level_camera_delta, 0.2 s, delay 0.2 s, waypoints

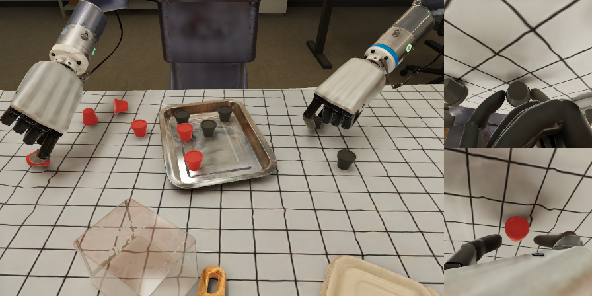R -305 327 412, -41 91 -8, 17 -1 -98, 38, tips 0 94 120, -10 128 143, -23 81 103, -33 82 79, -50 83 72. L 190 343 523, -47 76 44, -68 0 -73, 28, tips 15 93 117, 37 117 140, 35 78 87, 45 82 71, 57 85 57. Camera 362, 0 62 79, 100 -1 0

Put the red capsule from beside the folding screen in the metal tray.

R501520503501499500487t501502497i500497499 L500491501495500495517t501498504i500504501
